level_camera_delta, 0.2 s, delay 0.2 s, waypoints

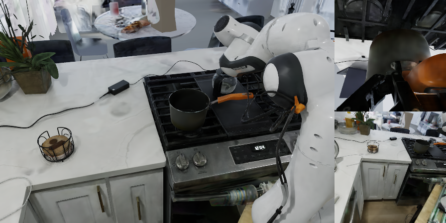R 412 546 1019, 65 68 35, -44 -3 90, 27. Camera 767, 0 62 79, 100 -1 0

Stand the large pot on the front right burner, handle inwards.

R500512501496541498473
